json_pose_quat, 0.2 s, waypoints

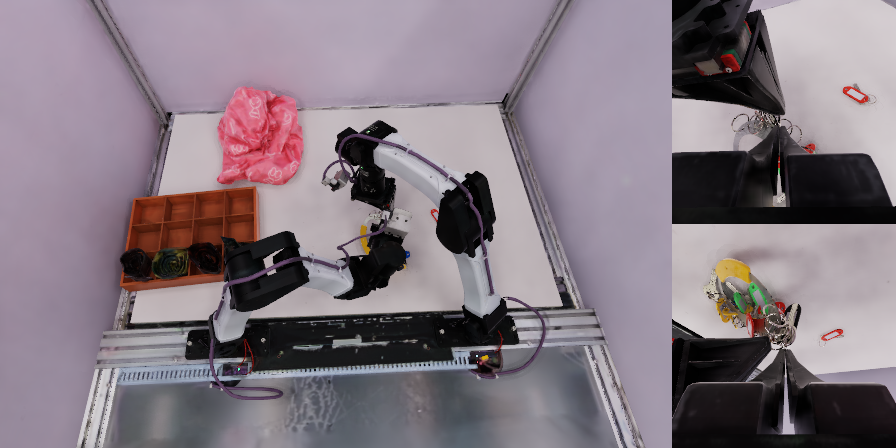R 294 -104 113, -8 -11 -99, 92 -39 -3, 3. L 264 -104 102, 94 -31 -15, -32 -94 -8, 2. Camera -177 47 947, 47 -2 -89, -5 -100 0
{"right": {"position": [0.294, -0.104, 0.113], "rotation": [0.024, 0.831, 0.552, -0.062], "gripper": 0.003}, "left": {"position": [0.264, -0.104, 0.102], "rotation": [0.075, 0.743, -0.151, 0.647], "gripper": 0.002}}

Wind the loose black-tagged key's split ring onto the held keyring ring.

{"right": {"position": [0.290, -0.112, 0.117], "rotation": [0.037, 0.835, 0.544, -0.074], "gripper": 0.000}, "left": {"position": [0.263, -0.106, 0.103], "rotation": [0.083, 0.742, -0.158, 0.646], "gripper": 0.000}}
